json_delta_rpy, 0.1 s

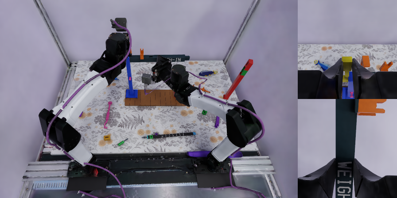R 438 -39 318, 82 57 -2, 1 3 100, 28. L 448 126 403, 99 -1 -13, -1 -100 1, 15. Camera -199 42 899, 57 -4 -82, -3 -100 2

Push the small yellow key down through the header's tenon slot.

{"right": {"grip": 0.00}, "left": {"position": {"x": 0.4, "y": 0.3, "z": -0.8}, "rotation": {"roll": 0.3, "pitch": 0.3, "yaw": 0.0}, "grip": 0.00}}
